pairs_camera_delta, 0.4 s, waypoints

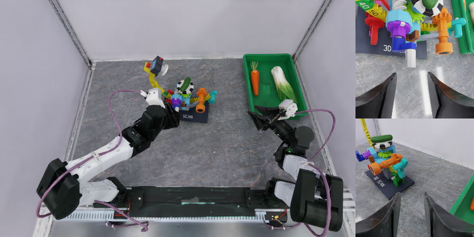R 293 -34 856, -64 -72 26, 77 -58 28, 33. L -17 -15 897, 37 -53 77, 85 -14 -51, 45. Camera 948, -4 -48 -88

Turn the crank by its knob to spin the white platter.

R: position x=+0 y=+0 z=+0 grip=-1 | L: position x=+4 y=-6 z=+11 rotation rx=+0.0 ry=-0.4 rz=+0.4 grip=-1
